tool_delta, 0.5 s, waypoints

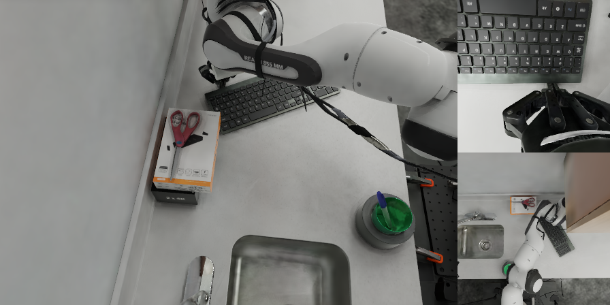R -30 788 618, -8 100 -4, -92 -8 -39, 2. Camera 809, -1 89 45, 100 1 0

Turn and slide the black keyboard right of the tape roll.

R574503499510506477501
